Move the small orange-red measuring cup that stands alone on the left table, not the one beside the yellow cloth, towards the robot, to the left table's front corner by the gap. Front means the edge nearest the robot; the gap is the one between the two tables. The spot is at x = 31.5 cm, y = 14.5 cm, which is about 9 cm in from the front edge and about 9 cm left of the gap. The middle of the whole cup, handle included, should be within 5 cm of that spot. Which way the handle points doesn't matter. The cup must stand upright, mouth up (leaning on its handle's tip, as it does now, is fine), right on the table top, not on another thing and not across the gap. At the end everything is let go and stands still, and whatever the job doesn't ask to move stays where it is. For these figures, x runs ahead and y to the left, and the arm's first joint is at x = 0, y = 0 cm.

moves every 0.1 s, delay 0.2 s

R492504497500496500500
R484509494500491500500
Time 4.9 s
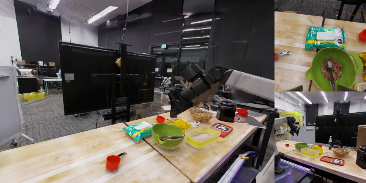C509 R549550381449570550571501570073

R471516490500484500500
R462524486500479500500
R468527488498481498500
R466531488498480498500
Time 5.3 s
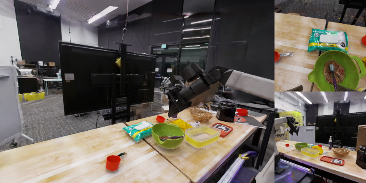C509 R545549380444567549566501575073

R463534489498478497500
R467534490497481497500
R464537488497479496500
R463538487497478497500
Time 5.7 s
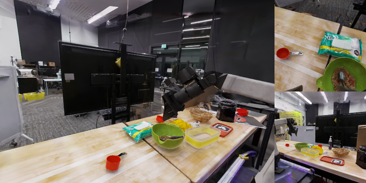C509 R536553376435565539552501585073

R469533488498481497500
R466537486497479497500
R464539485498477496500
R469536487498481496500
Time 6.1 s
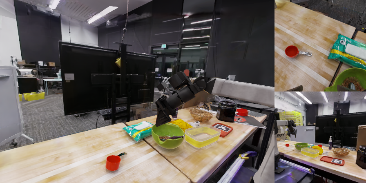C509 R527558374430565528537501593073

R467539485497479496500
R466538484498477497500
R472533486498481498500
R468534485498479498500
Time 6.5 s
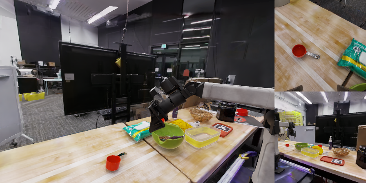C509 R518564371426566516521500598073

R466533484499477499500
R471529486499480499500
R468530485499479499500
R468527485499479500500
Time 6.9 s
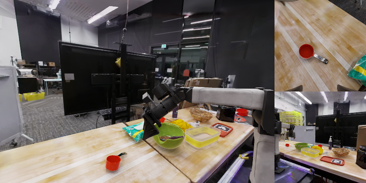C509 R510571367426567502504501600073

R470523487500481501500
R473525486499481500500
R478525486499483499500
R479523488499484499500
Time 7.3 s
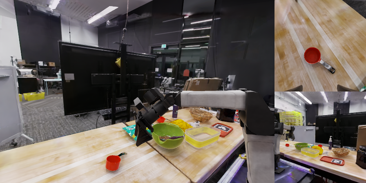C509 R501577365426566490487501599073

R485523488498487498500
R489523489498489498500
R492523489497490497500
R491522490497490497500
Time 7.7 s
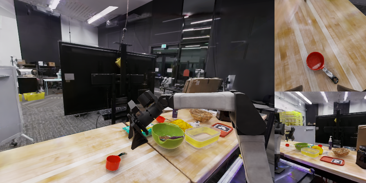C509 R496579363426565482476499597073

R491523490497491497500
R494523490497492496500
R495524489497492496500
R495524489497492496500
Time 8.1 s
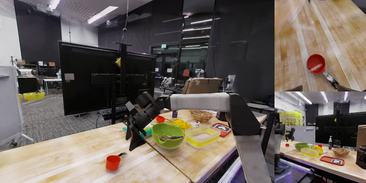C509 R493581363426564479471498596073

R496522490497493496500
R498521491497494496500
R499519492497495496500
R499518492496496495500
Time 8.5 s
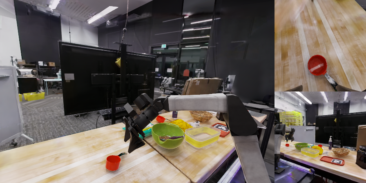C509 R492582362427564476467498594073

R499518492496496495500
R500519492496496495500
R503520491496497494500
R505515493497498495500
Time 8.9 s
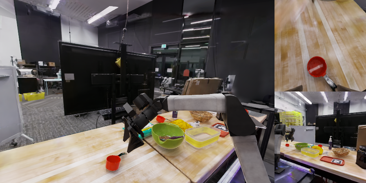C509 R491583362427564475465497594073

R505508496498499497500
R504504498
R502503499
R502502500
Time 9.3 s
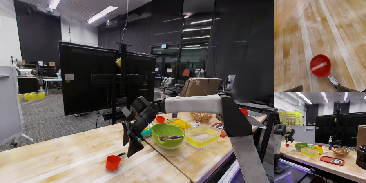C509 R491586360430566471463501593073

R502502500
R502502500
R502502500
R501501500
R501500501
hold
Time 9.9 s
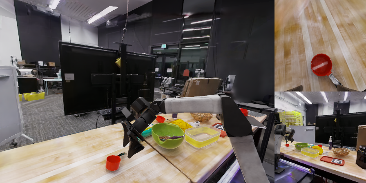C509 R492587359431566471463502593073

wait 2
R500498501
R500498501
R492501499
R484504497
R477509495
R470512494
R468512496
R468508500503503504500
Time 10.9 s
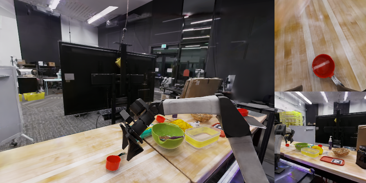C509 R490590357433567469462504592073

R470504503504503505500
R471503504504504505500
R476504505503503504500
R478507504503503503500
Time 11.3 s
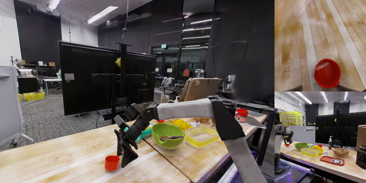C509 R485594354433567468461505592073

R481509504502503501500
R482510503502503501500
R483512502502503500500
R484514502502503500500
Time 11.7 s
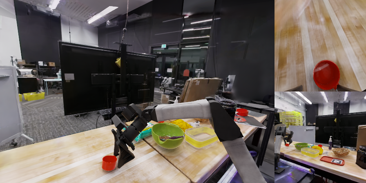C509 R481594354431566468461503592073

R486514502501503499500
R487516502501503498500
R488517501501503498500
R489518501501503498500
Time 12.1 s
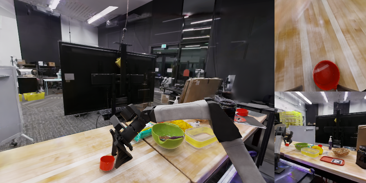C509 R479594354430564469460501592073

R490518501500503497500
R492518501500503497500
R493518501500503496500
R494518501500503496500
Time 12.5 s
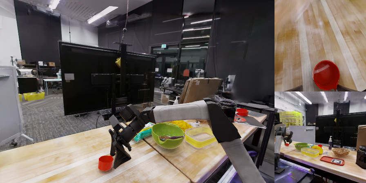C509 R478594354429564469460500592073

R494518501500503496500
R494518501500503496500
R496518501500503496500
R501517500499503495500
R504517500499502494500
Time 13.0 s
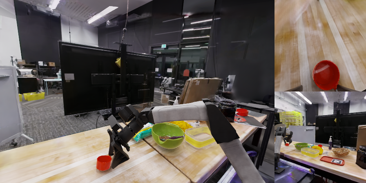C509 R475594354428563470461499592073

R506517500499502494500
R507517500499501494500
R508516499498501494500
R508516499498501494500
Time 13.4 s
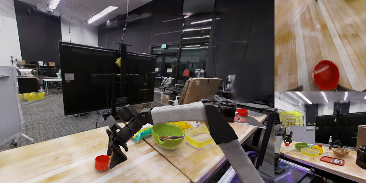C509 R474595354427563471462498592073

R508516499498501494500
R507508500498501494500
R505499500498501494500
R505491502498501494500
R508483503498501494500
R510479505499500496500
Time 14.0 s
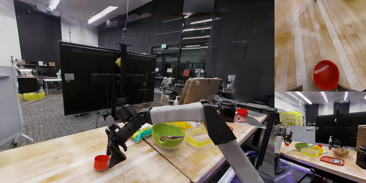C509 R473595355428563472462499593073

R510476508
R510475510
R508473510
R506473510502499504500
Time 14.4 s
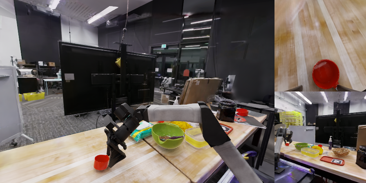C509 R474594355432567471463504593073

R505473511502499505500
R502473511502499506500
R501473510503499506500
R500472510503499507500
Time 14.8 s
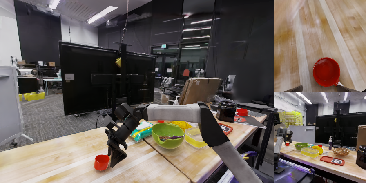C509 R475594355435569470464506593073

R500472510503499507500
R499473509503499507500
R498474506503499507500
R498478500502498506500
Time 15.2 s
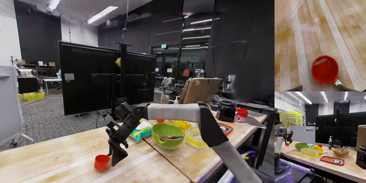C509 R476594356435570471464506593073

R499482496501498505500
R499483495501498505500
R499483496500499504500
R499488496500499504500
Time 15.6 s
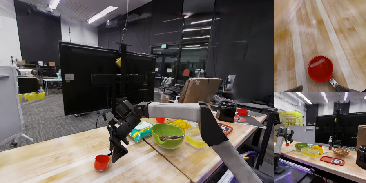C509 R476592358433569472464503593073

R499496497
R498503498
R498508500
R499509500
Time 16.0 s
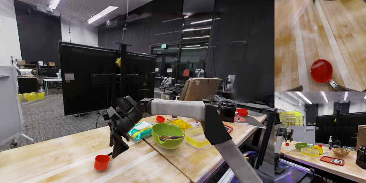C509 R476586358430566472463501593073

R499508501
R499506500
R499504501
R499504501
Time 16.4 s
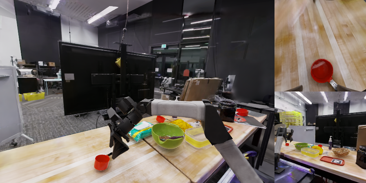C509 R476587358430566471463501593073

R500504501
R500504500
R500504500
R500504500
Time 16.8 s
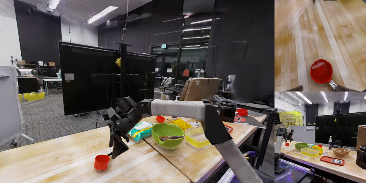C509 R475587358430566472463501593073

R493508498
R485512497
R480517496
R476520494
R479520492
R481516494
R485508498
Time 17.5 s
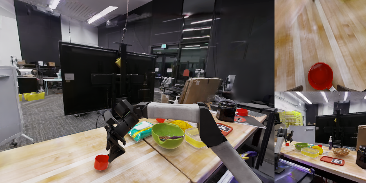C509 R472592357431566470462503593073

R485506501
R485506502502502501500
R486507501502502501500
R487510500
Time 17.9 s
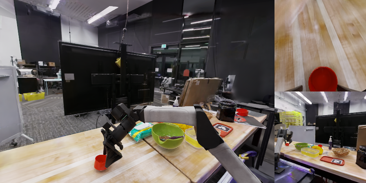C509 R469595355431566469462504592073

R489511499
R490511500502502499500
R490511501502502499500
R490511501503502499500
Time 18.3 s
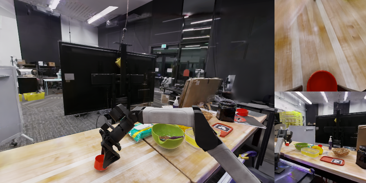C509 R467596354431565469462503592073

R490509502503502500500
R490507502503502500500
R491505502503502500500
R492505502502502500500
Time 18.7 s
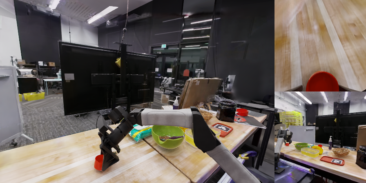C509 R466598354431566469462504592073

R493505502502502500500
R493505502502502500500
R493505502502502500500
R494504502
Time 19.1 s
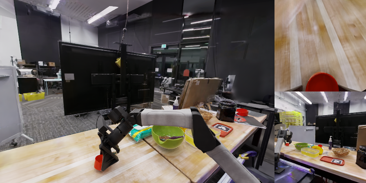C509 R466598354431566469462503592073

R496503501
R498500501
R499499501
R500498501
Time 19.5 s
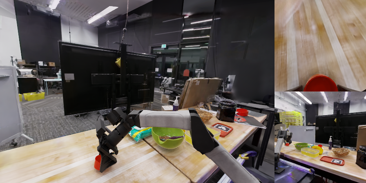C509 R464600354431566471463502593073

hold
hold
hold
R501499500500500500460
R500499500500500500460
